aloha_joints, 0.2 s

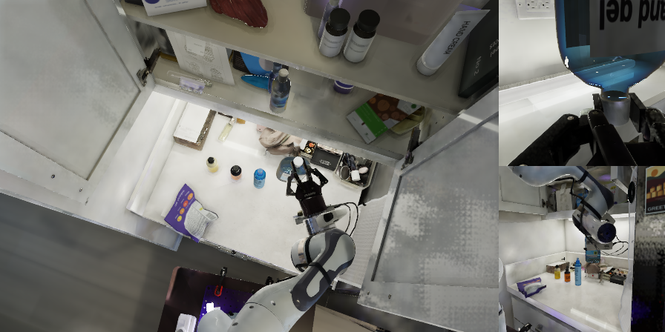R joints -39 -17 10 -142 115 111 -135, 578 -97 400, 88 47 7, -47 88 -3, 30. Camera 224 -11 1433, 29 6 -95, 19 -98 0
[-0.686, -0.290, 0.173, -2.485, 2.009, 1.944, -2.350, 0.34]

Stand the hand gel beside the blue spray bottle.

[-0.696, -0.204, 0.153, -2.541, 1.986, 1.867, -2.434, 0.00]
